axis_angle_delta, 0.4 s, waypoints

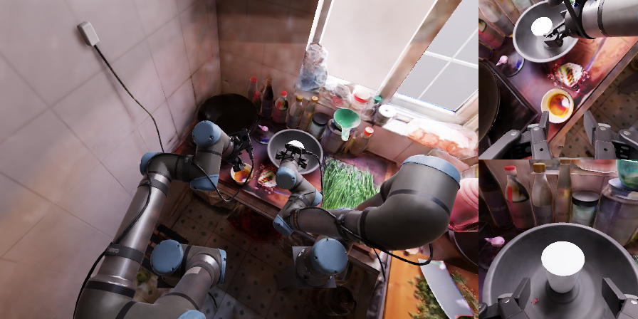R 478 -233 876, 76 -33 -56, -39 -92 1, 88. L 349 25 1027, 29 -36 -89, -94 -26 -20, 49. Camera -157 40 1809, 54 -1 -84, 0 -100 1

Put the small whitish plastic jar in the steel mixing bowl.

right position: -4.6 1.6 7.4; rotation: 0.67 -0.69 -0.26 0.3
left gripper: 4.8
